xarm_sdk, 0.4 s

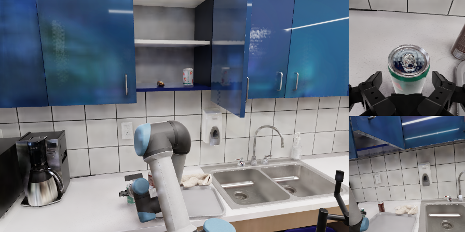R 552 295 60, 80 15 -58, 18 -98 0, 85. Camera -686 313 784, 95 -20 -22, -21 -98 0
arm.set_servo_cartesian([551.7, 295.4, 59.7, 179.9, -54.5, 10.4])
arm.set_gripper_position(848)

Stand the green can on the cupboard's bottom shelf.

arm.set_servo_cartesian([558.5, 295.1, 57.1, 179.9, -54.5, 10.9])
arm.set_gripper_position(441)
